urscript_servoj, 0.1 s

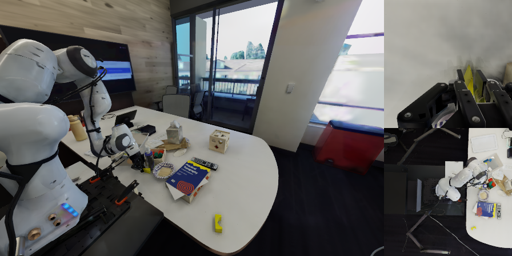R joints 43 51 -19 -143 1 191 94, 387 85 25, 10 -22 -97, 91 42 0, 23. Camera -6 -540 655, 78 45 -44, 49 -87 -1
servoj([0.7527, 0.8944, -0.3234, -2.4914, 0.0152, 3.3371, 1.6477])
rq_move(188)

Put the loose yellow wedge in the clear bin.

rq_move(254)
